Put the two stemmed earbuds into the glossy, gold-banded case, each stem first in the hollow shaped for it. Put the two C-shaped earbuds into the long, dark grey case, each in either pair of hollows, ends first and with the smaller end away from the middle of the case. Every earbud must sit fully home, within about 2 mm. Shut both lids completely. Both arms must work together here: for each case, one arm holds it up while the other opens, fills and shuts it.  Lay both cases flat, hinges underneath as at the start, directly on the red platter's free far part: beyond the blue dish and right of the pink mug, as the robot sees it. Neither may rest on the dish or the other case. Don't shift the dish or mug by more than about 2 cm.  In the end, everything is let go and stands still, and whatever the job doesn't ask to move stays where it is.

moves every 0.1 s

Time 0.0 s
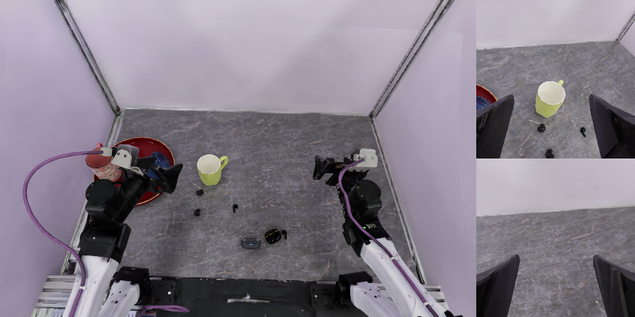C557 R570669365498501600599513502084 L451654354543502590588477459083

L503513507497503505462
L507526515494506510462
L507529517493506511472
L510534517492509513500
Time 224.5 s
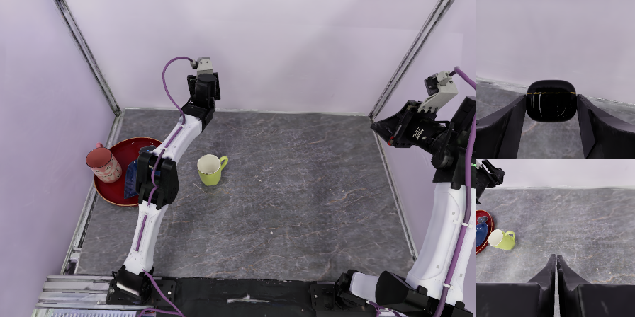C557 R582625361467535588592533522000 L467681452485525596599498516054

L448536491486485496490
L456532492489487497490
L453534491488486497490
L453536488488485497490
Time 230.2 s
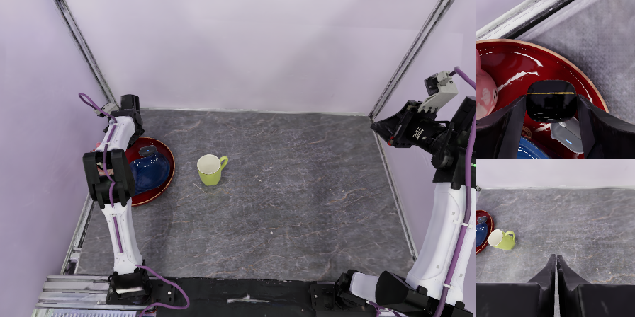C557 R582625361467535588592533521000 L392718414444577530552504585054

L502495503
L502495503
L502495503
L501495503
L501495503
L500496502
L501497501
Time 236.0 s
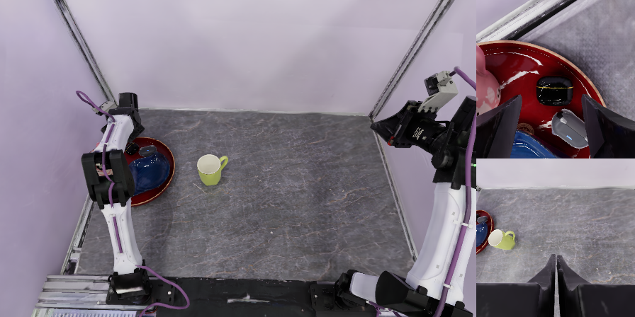C557 R582625361467535588592533521000 L392714414445577531553504585066

L508456495504499501500
L508468496503499501500
L507471499504499501500
L507469502505499501500
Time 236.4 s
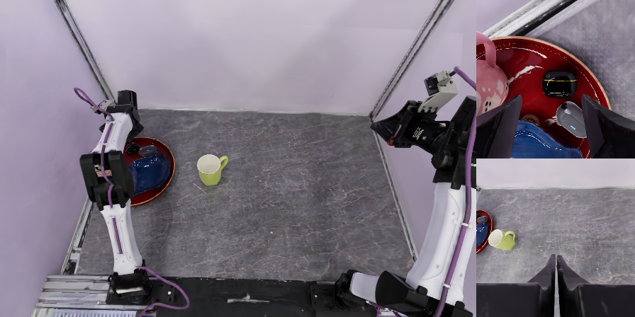C557 R582625361467535588592533521000 L393712412445578529553505585066

L505470503506499501500
L502473503506499501500
L499481501504499501500
L497492500
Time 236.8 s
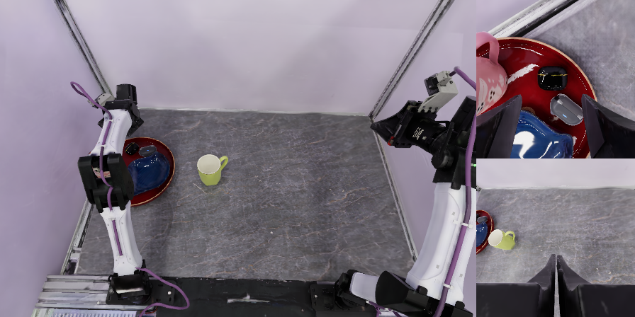C557 R582625361467535588592533521000 L394703413445576534553500585066

L497503500
L498509498
L499509499
L499509499
L499509499
L500509499
L500509500
L501509500
L500509499
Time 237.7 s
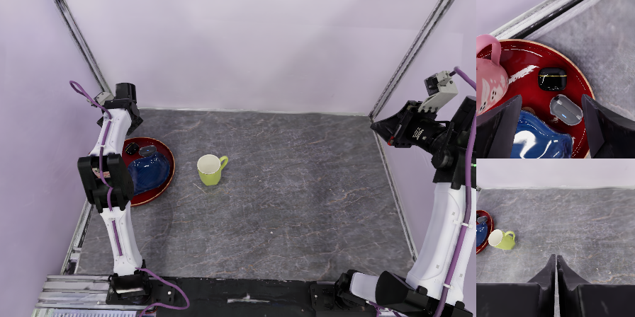C557 R582625361467535588592533521000 L394702413444576534552500585066

L500508500
L500507500
L500505500
L500502500
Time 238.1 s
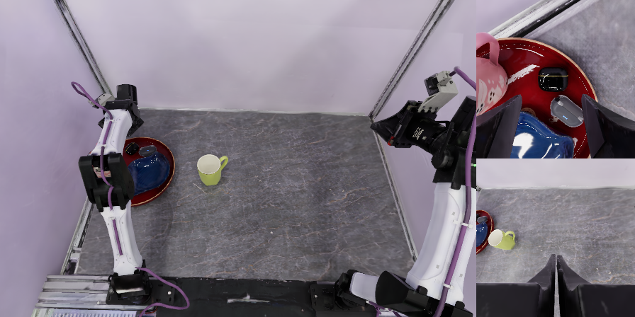C557 R582625361467535588592533521000 L394704413444576533552501585066

hold
hold
hold
hold
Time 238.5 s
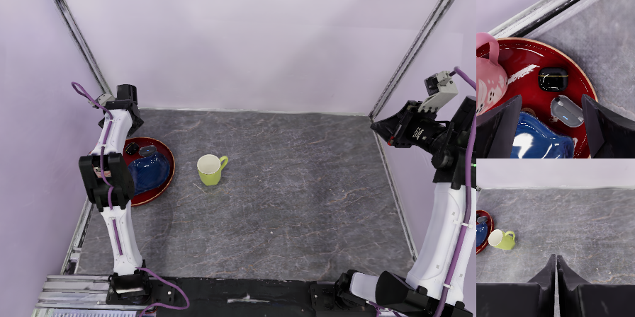C557 R582625361467535588592533521000 L394704413444576533552501585066

hold
hold
hold
hold
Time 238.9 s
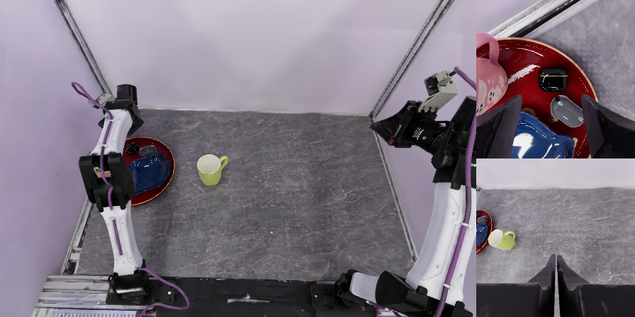C557 R582625361467535588592533521000 L394704413444576533552501585066

hold
hold
hold
hold
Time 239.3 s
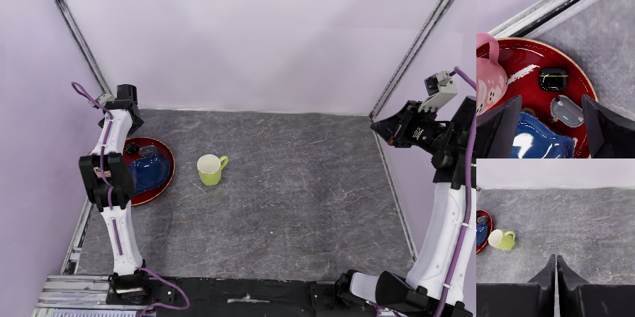C557 R582625361467535588592533521000 L394704413444576533552501585066

done
